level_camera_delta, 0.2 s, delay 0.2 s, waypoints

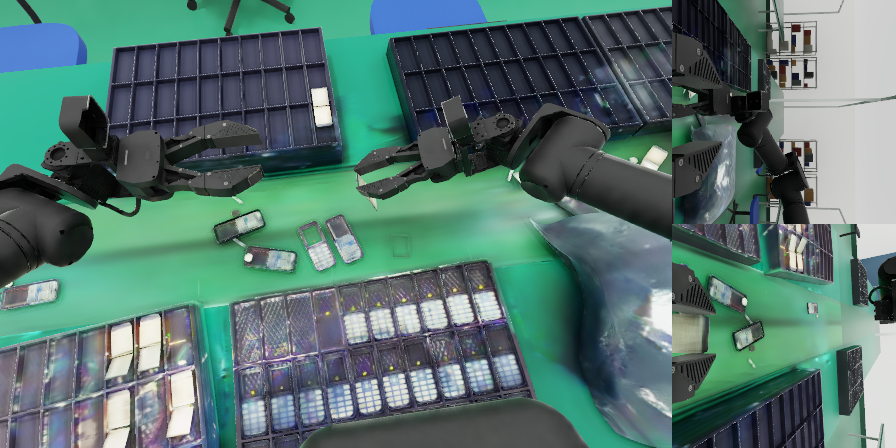R 52 620 354, -89 44 -10, -9 4 100, 38. L -113 437 290, 99 0 14, 14 1 -99, 51. Camera 782, 0 92 39, 100 0 0

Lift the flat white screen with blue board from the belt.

R476464466498497535489 L501500500500500500501
